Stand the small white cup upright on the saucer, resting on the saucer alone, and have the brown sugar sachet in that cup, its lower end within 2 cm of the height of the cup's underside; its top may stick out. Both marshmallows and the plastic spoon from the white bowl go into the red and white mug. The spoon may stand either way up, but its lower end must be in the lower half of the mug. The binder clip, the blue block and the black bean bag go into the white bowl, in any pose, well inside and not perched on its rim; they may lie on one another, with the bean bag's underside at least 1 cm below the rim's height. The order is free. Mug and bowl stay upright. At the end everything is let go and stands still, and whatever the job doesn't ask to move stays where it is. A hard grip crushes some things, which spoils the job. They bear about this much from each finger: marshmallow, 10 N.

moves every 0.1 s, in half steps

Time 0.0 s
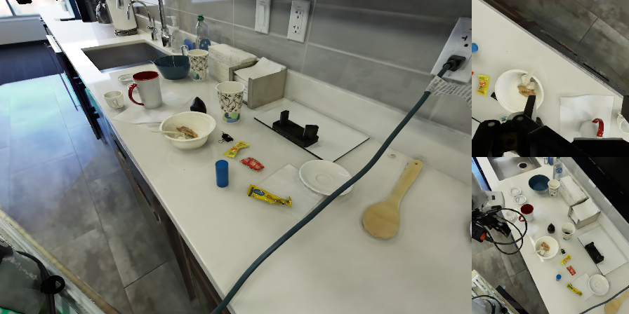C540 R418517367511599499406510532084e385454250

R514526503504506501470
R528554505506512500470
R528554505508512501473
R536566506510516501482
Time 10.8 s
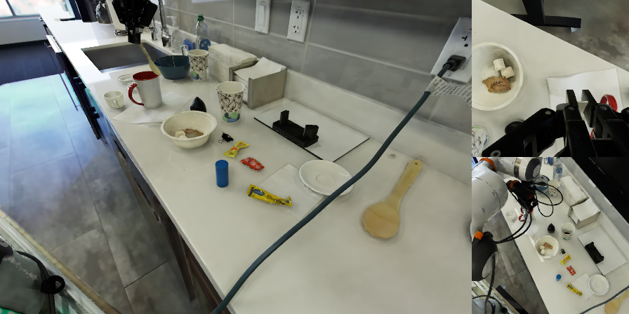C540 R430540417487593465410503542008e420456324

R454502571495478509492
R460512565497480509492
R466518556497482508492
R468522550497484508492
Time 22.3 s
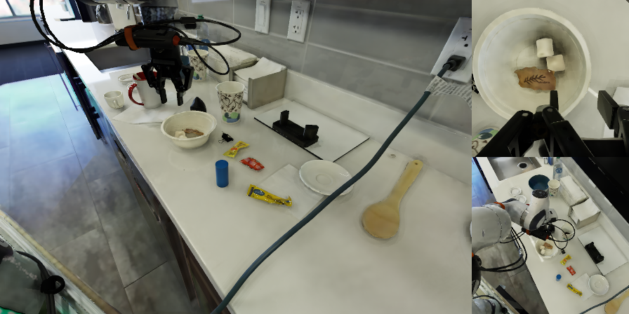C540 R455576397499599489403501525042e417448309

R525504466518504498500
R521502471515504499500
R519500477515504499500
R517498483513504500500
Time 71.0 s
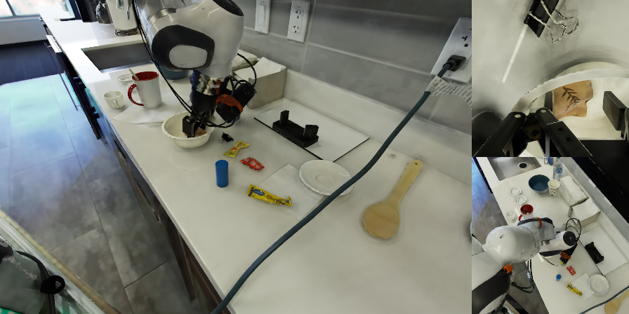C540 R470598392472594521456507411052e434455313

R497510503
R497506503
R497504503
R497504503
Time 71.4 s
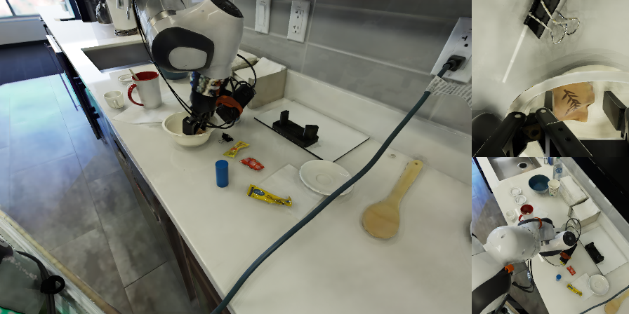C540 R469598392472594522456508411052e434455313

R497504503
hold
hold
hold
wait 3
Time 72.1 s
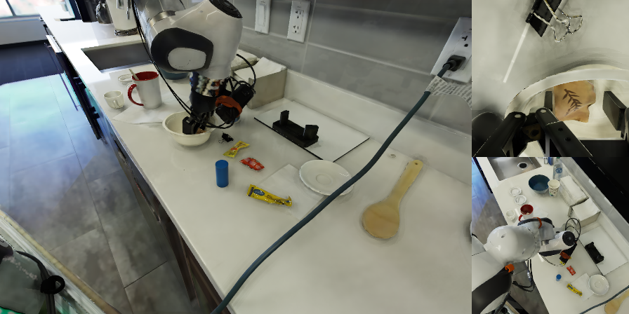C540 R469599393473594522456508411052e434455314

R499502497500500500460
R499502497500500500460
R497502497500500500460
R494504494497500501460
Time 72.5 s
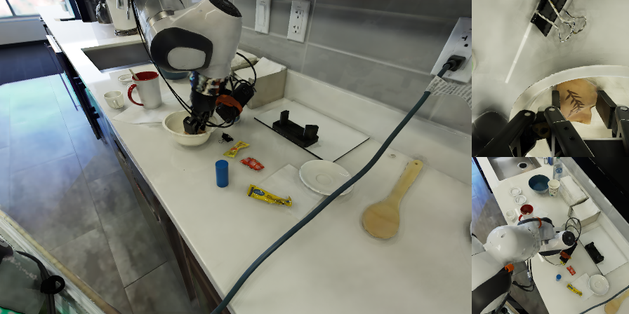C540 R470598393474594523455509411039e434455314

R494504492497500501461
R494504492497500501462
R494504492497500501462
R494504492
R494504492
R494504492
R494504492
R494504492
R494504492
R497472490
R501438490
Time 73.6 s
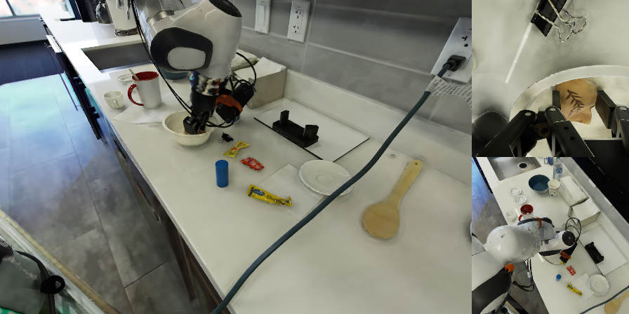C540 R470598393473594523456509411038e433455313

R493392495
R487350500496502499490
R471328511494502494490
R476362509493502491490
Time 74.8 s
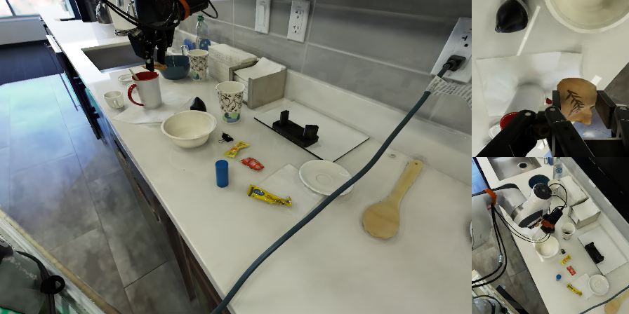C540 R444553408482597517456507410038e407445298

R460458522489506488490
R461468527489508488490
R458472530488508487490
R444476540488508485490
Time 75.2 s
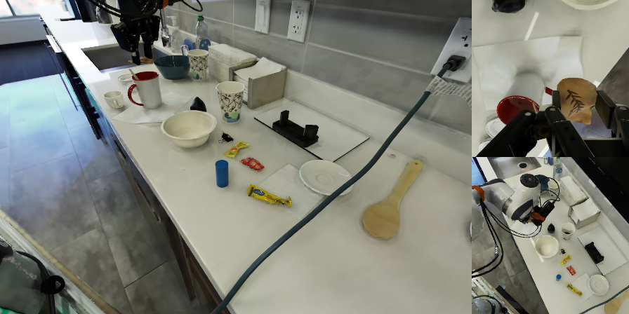C540 R436552411486598514455506411038e405445298

R456478535489506488490
R454480541489506488490
R455482544489506488490
R446482551488508487490
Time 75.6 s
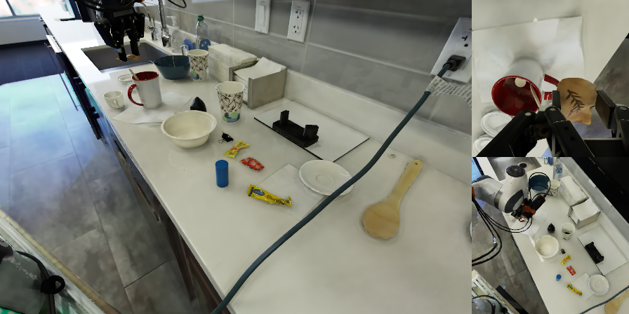C540 R424551417491599510455505411038e405445301

R460482543489508490490
R456486546489508490490
R458492549489508488490
R449496554488508485490
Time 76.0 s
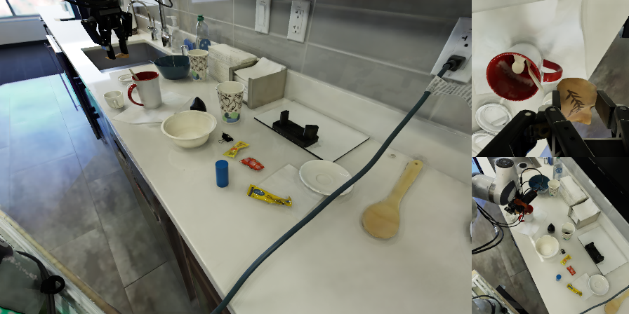C540 R414552423495600506454503411038e407446306

R463494546491508488490
R460502548491508488490
R464510549491508488490
R456518553490508486490
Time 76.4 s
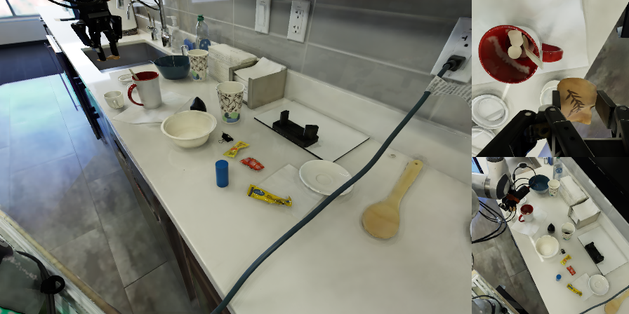C540 R406554427498600503454502411038e409448312

R469512546491508488490
R469520546491508488490
R472526550492510487490
R470532551492510487490
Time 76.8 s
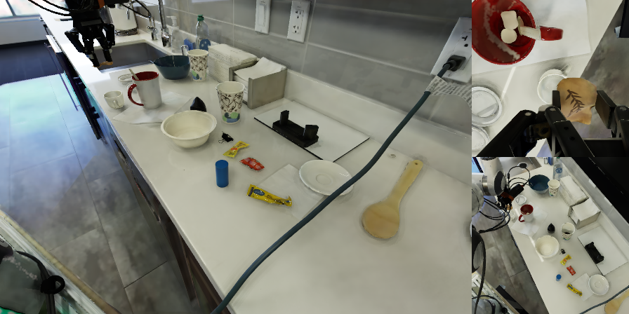C540 R396561432502600499453500411038e412453322

R478526545494510487490
R487526542496508488490
R502522537496508488490
R510518533498508489490
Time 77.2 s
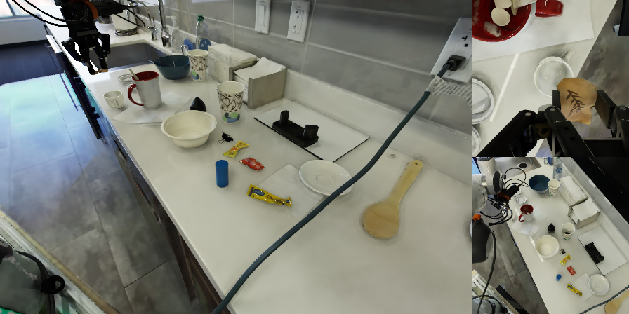C540 R389568436503600496453498412038e413457329

R515514531498508489490
R517508529498508489490
R518504527498508487490
R520500526500508487490
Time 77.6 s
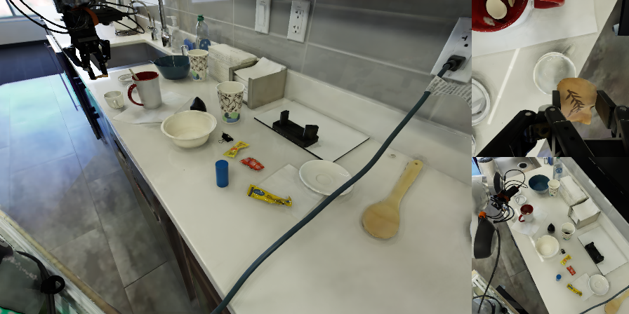C540 R387572437504600495453497412038e413460333

R521498524500508487490
R521496524500508487490
R521496524500508487490
R524492523500508487490
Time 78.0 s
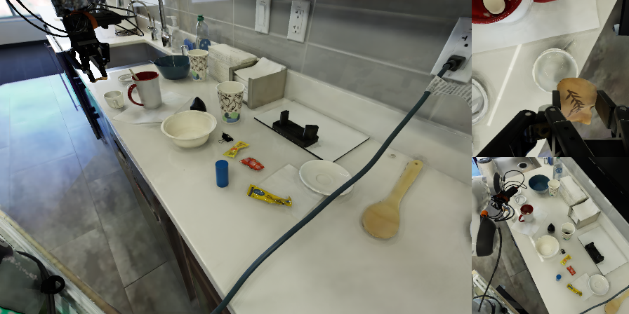C540 R385574438504600494452497412038e413462335

R527488520500508487490
R531484519500508489490
R534482518501508490490
R534482518502506488490
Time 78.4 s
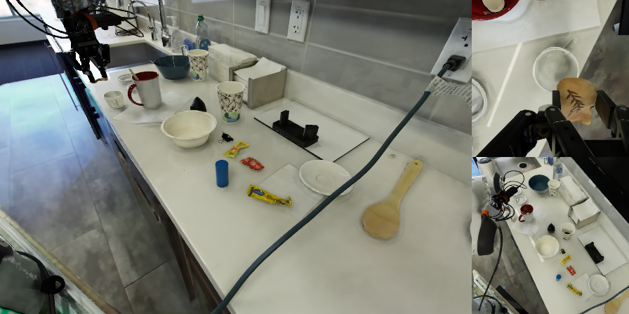C540 R385575438504600494452497412038e413462336

R532482518502506488490
R525484513501506490490
R514488509500504494490
R507494505
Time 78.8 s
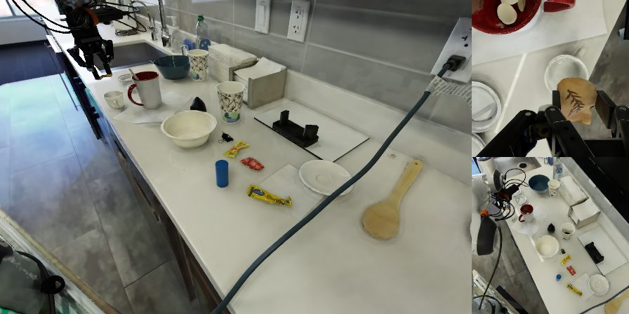C540 R389573440509599495450500414038e412463336

hold
hold
R498504499
hold
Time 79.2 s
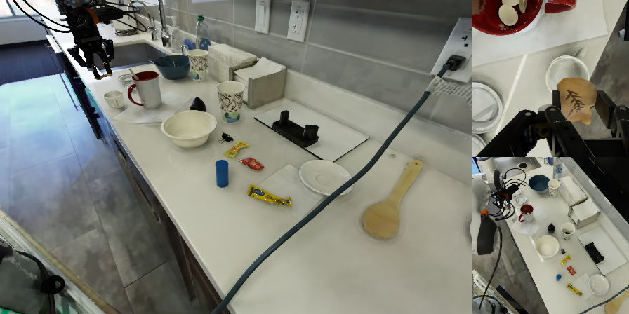C540 R389573441510599494449500414038e412463337

hold
hold
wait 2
R505502498494500487490
R510504497485500476490
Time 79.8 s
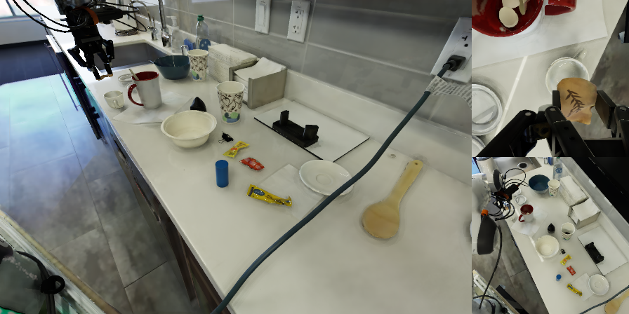C540 R390573440513599493450500414038e411464338

R510508497478500465490
R506510500476500460490
R505514504476500460490
R509516505476502460490
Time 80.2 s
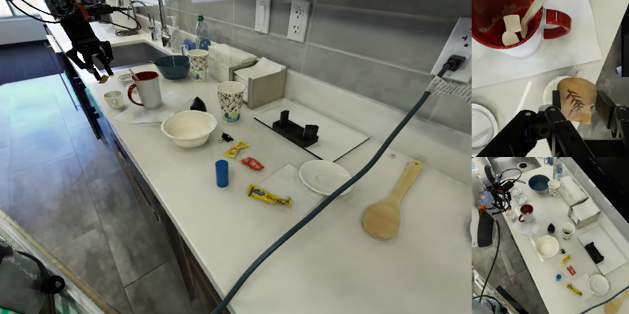C540 R391573438533592482450501413038e405469344

R510516508474502459490
R512516508474502459490
R509526510475502462490
R505538510478502465490
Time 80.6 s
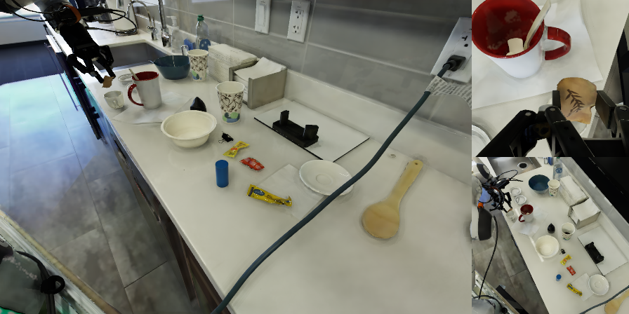C540 R394575437553580471451501413038e398480352

R502534511485502478490
R498536512491502488490
R499530510
R501524509
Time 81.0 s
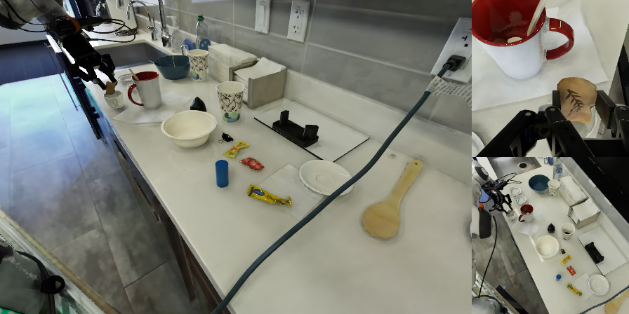C540 R393581438559574467451501413038e393488357

R502516505
R501516504
R497518501
R497522501
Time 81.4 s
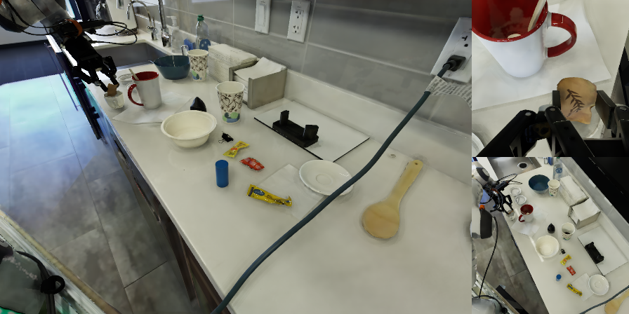C540 R393583439559574467450501413038e393490358

R497524503
R497520503
R497516503
R497510503
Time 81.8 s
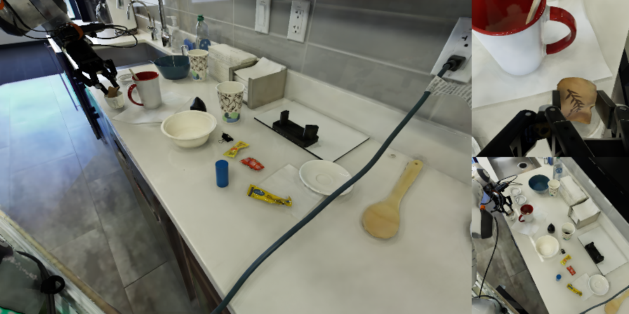C540 R393585438559573466450501414038e392492358

R499506504
R499506504
R499506504
R499506504
R499506504
R499504504
hold
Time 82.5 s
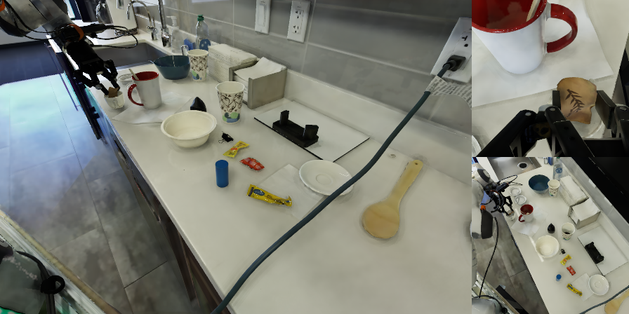C540 R393585439559574466450501414038e392492358

hold
hold
hold
hold
R499500497499500502540
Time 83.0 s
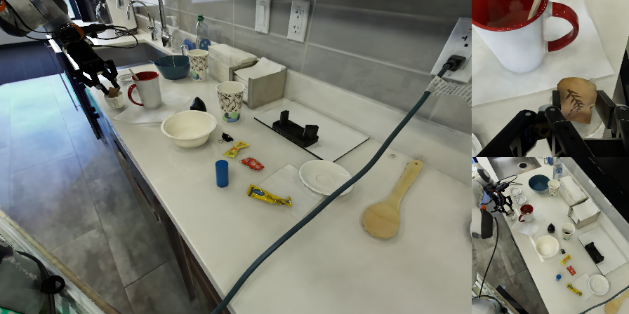C540 R393585439559574467450501413038e392492358

R499500497499500502540
R499500497499500502540
R499500497499502502538
R499500497499502502530
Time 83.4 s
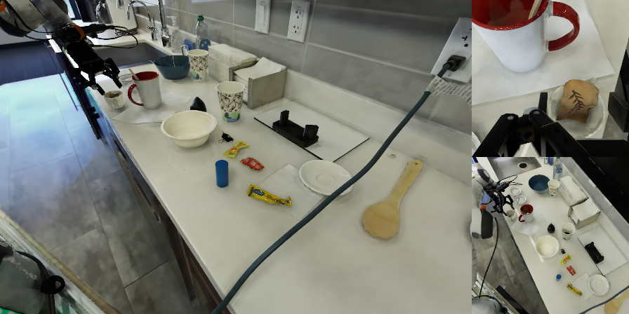C540 R393585439559574467450500413066e392492358

R499500497499502502522
R499500497499502502514
R501500498500500500506
hold
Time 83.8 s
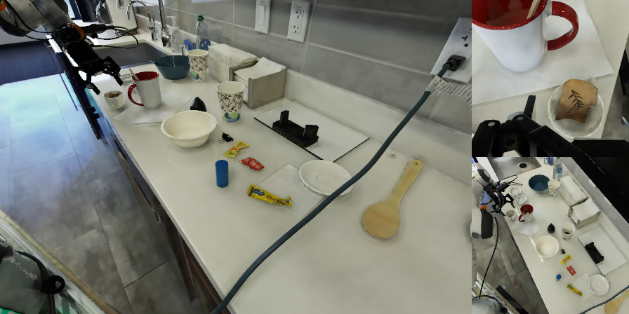C540 R393585439558574466450500414084e392492358

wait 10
R498518499501500503500
R498532499502500505500
R498536499502500505500
R497540497502502505500
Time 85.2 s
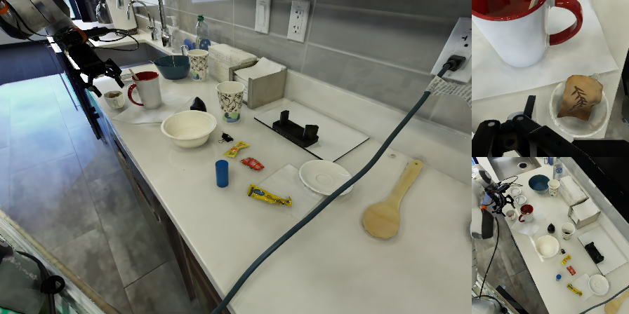C540 R393588440557575468451500413084e393492359

R495536496502502505500
R493534495502504505500
R493526495502504505500
R493524495503504503500
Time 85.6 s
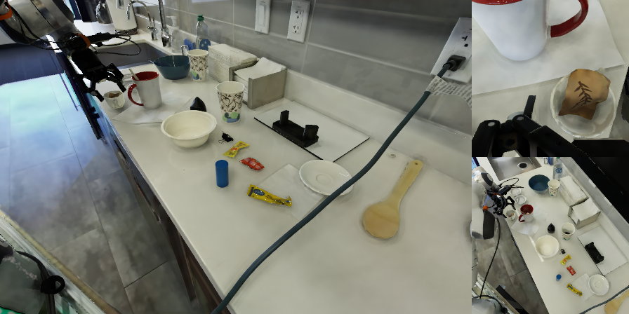C540 R393593440556577469451499413084e394493359

R493522495503504503500
R491524495503504503500
R491526495503506503500
R491522495503506503500
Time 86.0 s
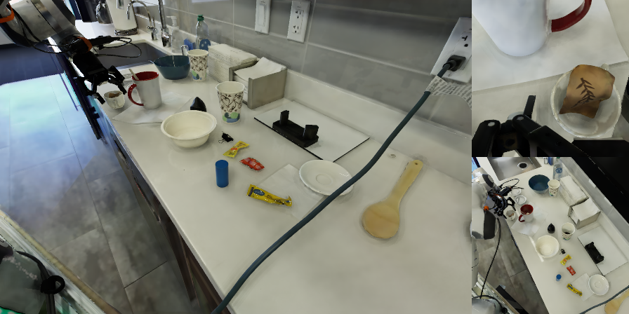C540 R393595440555578469452499412084e394493359

R491516495501506503500
R491512495
R491508497
R491508497
R492508497
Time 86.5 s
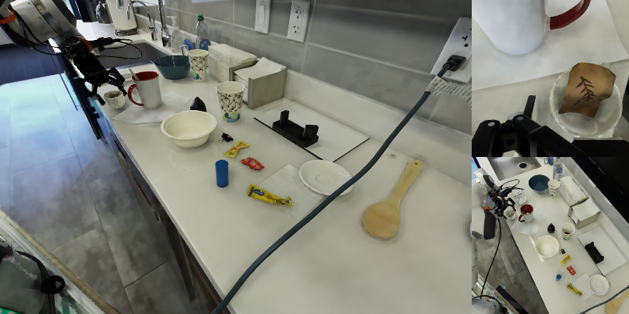C540 R393596440554578469451499413084e395493359

R492508497
R494506500
R496502501
R496500501
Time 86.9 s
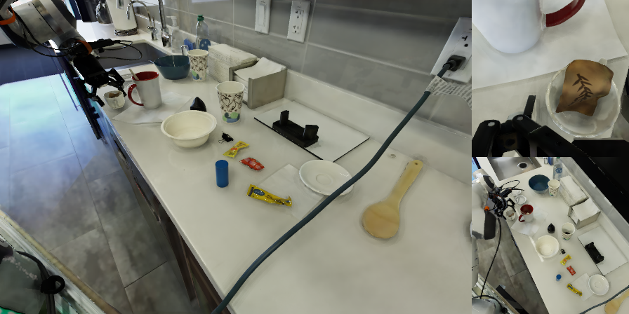C540 R392597439554578468450499414084e395494359

hold
hold
hold
hold
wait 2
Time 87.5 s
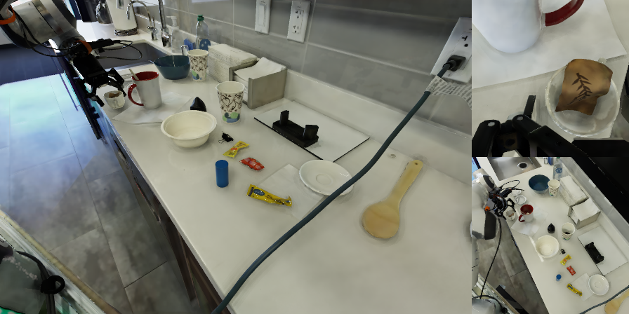C540 R392597439553579468449499414084e395493359

R499500502500500500460
R499500502500500500460
R499500502500500500460
R500500500500500500460
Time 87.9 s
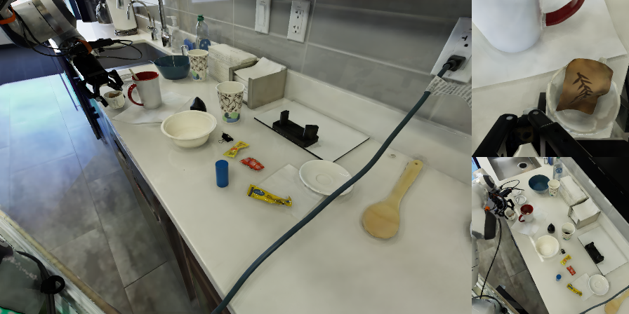C540 R392597439553579468449500414062e395494359

R500500500500500500460
R500502500500500500460
R500502500500500500460
R500502500500500500460
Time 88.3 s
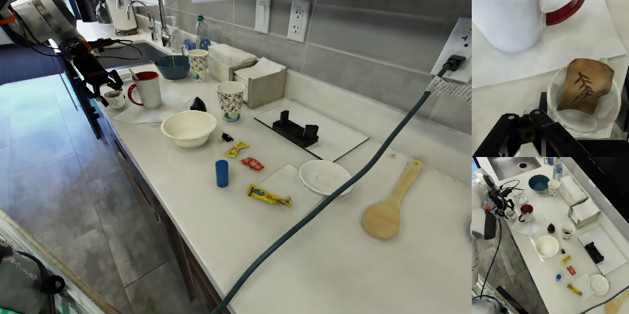C540 R392597440553579469449500414061e395493359

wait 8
R500468500
R500434500
R500388500
R504346495
R508320488
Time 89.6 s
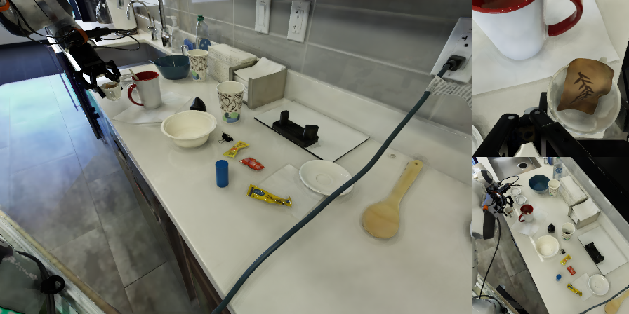C540 R391586441552579469448501414061e395490358

R510358484
R515360480
R539370467
R560364455494500498490
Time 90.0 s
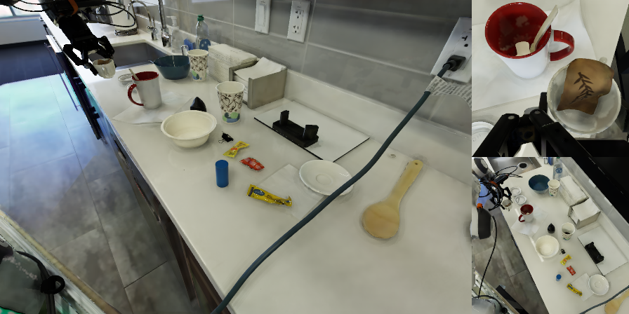C540 R393567441552580469448501415061e395482353

R579380445
R588398435496502499490
R590418430
R567442436
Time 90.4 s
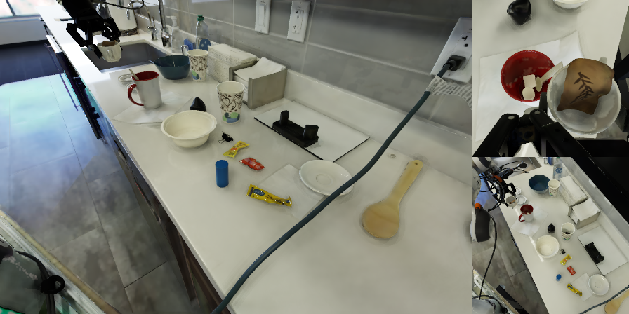C540 R405554437551580467445500416061e400474348

R565450436497498497490
R567452436497498497490
R576448433499500497490
R564454444
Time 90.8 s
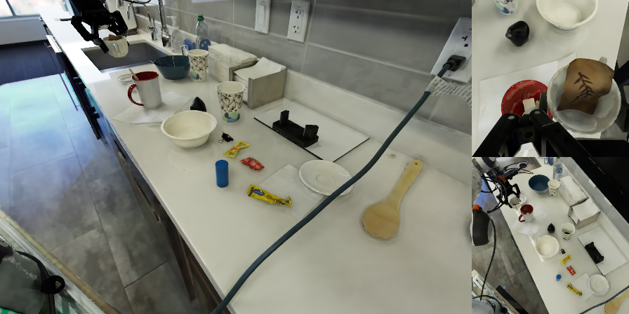C540 R413549431551579465443500418061e404468343

R569456442
R574456439500498500490
R584456434
R569462442
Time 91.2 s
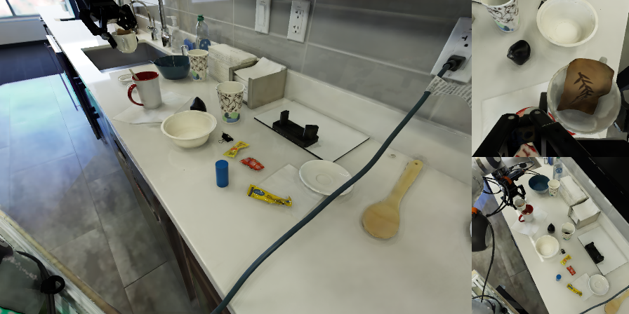C540 R423545426550579464442499419061e407463337

R572466438501500498490
R575470437
R583472432499500497490
R567476441
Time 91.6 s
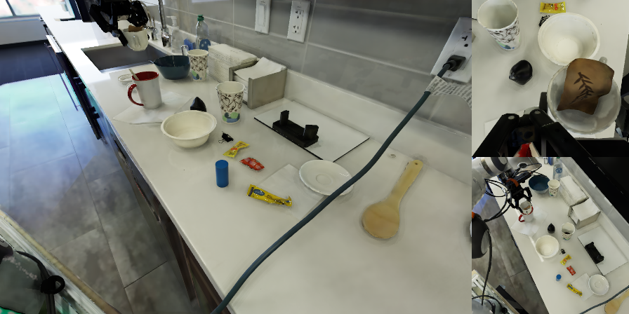C540 R433543421549579463440500420061e409459332

R570480438500500500490
R573484437
R583484432500500500490
R568484439
